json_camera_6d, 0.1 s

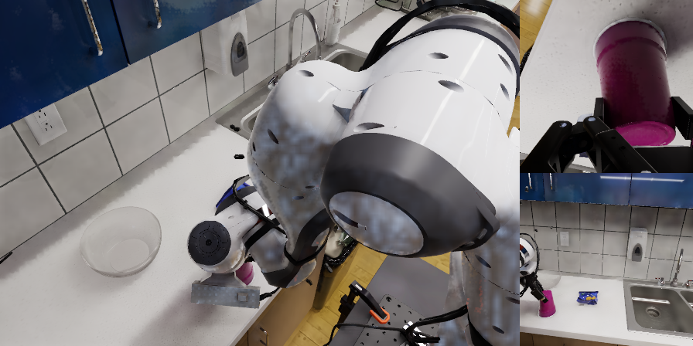R -59 201 899, 5 28 96, -100 -4 7, 64. Camera 881, 0 -70 -72
{"arm": {"position": [-0.059, 0.201, 0.899], "rotation": [-0.060, 0.960, -0.275, -0.997, -0.043, 0.069], "gripper": 0.064}}

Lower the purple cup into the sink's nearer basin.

{"arm": {"position": [-0.065, 0.209, 0.912], "rotation": [-0.070, 0.959, -0.275, -0.997, -0.057, 0.054], "gripper": 0.065}}
